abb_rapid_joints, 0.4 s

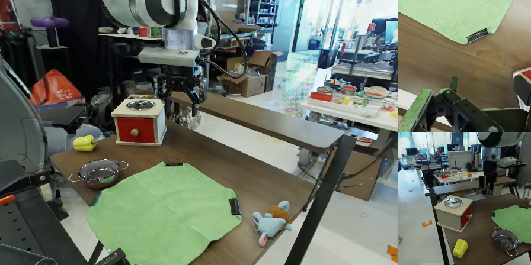R joints 21 51 -9 -83 7 132 -18, 700 166 143, -1 -2 -100, -47 88 -2, 77. Camera 286 -335 387, 63 65 -42, 73 -69 2
MoveAbsJ [20.8,50.6,-9.3,-82.5,7.2,132.1,-17.7], vmax, fine, tool0;
g_MoveTo 76.8;

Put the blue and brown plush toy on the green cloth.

MoveAbsJ [11.9,45.2,-10.8,-95.6,11.0,140.6,-20.0], vmax, fine, tool0;
g_MoveTo 76.3;
